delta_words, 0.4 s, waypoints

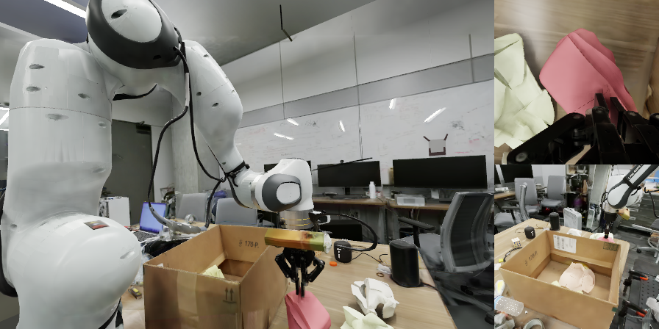R 121 326 547, 0 100 0, -93 0 37, 8. Camera 538, 0 -3 100, 100 6 0

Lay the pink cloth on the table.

R right 4 down 61 away 1 cw 6 close 7
